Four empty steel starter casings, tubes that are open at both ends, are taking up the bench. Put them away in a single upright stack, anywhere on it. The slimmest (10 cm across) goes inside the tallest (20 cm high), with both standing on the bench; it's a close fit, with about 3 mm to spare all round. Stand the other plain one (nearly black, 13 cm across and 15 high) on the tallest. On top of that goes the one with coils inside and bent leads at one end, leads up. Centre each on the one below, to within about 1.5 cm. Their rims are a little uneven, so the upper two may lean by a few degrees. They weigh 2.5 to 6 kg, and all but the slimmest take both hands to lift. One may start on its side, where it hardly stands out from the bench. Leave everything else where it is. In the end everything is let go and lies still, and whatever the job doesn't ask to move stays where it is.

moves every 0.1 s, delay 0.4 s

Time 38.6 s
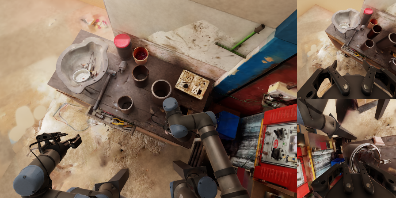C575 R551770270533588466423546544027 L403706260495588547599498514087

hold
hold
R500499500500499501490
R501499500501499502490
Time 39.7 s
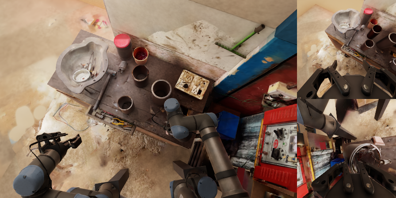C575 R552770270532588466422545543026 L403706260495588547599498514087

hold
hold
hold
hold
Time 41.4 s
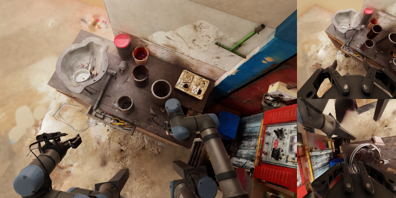C575 R552770270529590468421542544027 L403706260495588547599498514087

R504500499502500503490
R504501498502500503490
R502500499
R502500499502500502490
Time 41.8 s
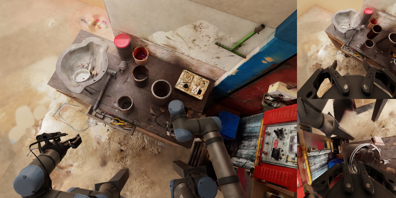C575 R554770269526592469419538545027 L403706260495588547599498514087

R502500499
R502500500501500502490
R502500500501500502490
R502500500
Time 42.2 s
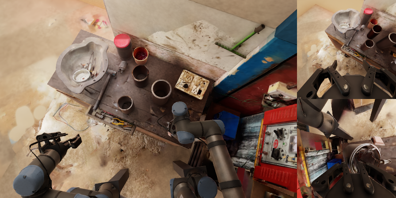C575 R555770268523593471418535545027 L403706260495588547599498514087

R502500499502500502490
hold
R502500500
R501500500501500502490
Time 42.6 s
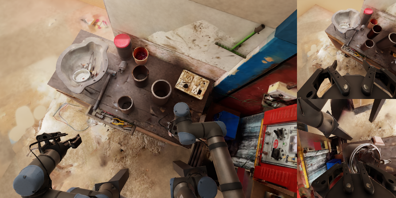C575 R556770268521594472417532546027 L403706260495588547599498514087

R502500500
R501500500
R501500500501500501490
R502500500502500502490
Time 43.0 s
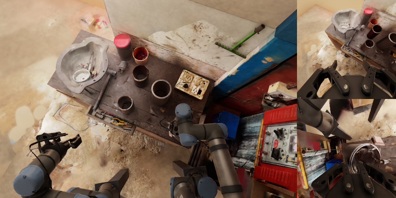C575 R556770267520594473417531546027 L403706260495588547599498514087

R502500499
R502500500
R501500500501500501490
R502500500
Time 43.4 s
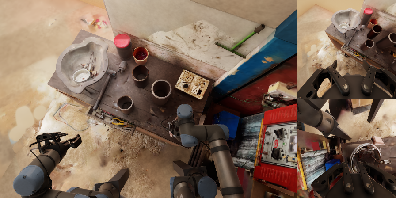C575 R557770267518595474416528546027 L403706260495588547599498514087

hold
hold
hold
hold
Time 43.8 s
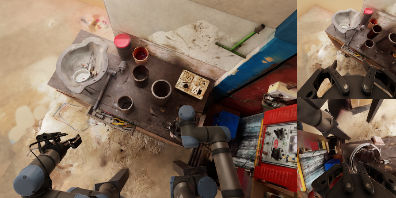C575 R558771267516595475416527547026 L403706260495588547599498514087

R500500501501500501490
R501500500501500502490
R502500500502500503490
R503501499502500503490
R503501499502500503490
R500500500500500500490
R500500500
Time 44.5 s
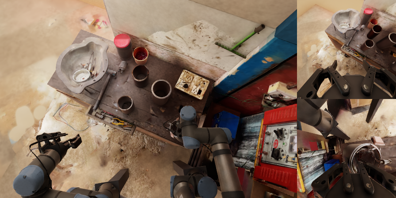C575 R558771266515596476415525547026 L403706260495588547599498514087

R496499504
R496498503
R498498503
R497497504
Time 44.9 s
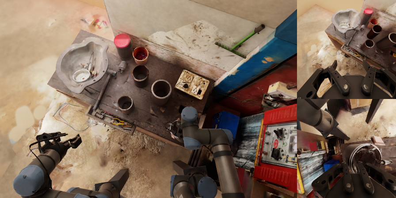C575 R559771266514596476415524547025 L403706260495588547599498514087

R498491503500500500476
R496487506501500499476
R495486506501500500478
R497485505502500500478
